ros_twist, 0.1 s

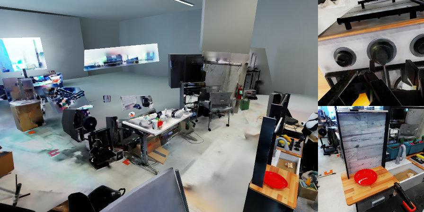R 531 -526 77, 20 -8 -98, 14 99 -5, 50. Camera 553 1550 992, 65 -69 -33, -73 -69 0

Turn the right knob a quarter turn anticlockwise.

twist: {linear: {x: -0.007, y: -0.082, z: 0.008}, angular: {x: 0.02, y: -0.30, z: -1.22}}
gripper: {position: 0.050}
